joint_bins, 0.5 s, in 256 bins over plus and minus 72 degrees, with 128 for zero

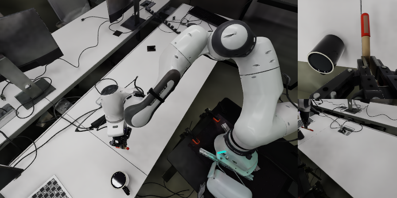R joints -21 54 64 -118 -34 132 -128, 369 419 150, -33 22 -92, 12 -96 -27, 11. Camera 138 455 929, 39 -35 -85, -67 -74 0

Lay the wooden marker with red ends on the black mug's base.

133 110 126 111 99 154 141 1
